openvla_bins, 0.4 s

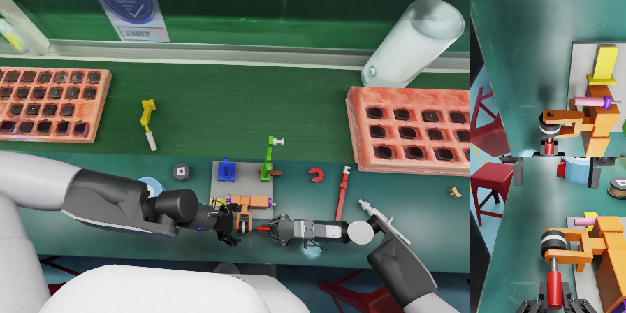R 95 219 747, -89 10 45, 7 -94 33, 15. L 5 185 667, 50 33 80, 4 -93 36, 69. Camera 841, 0 -33 -94

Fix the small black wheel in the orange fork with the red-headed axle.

124 128 128 128 128 128 0 128 128 128 128 128 128 254
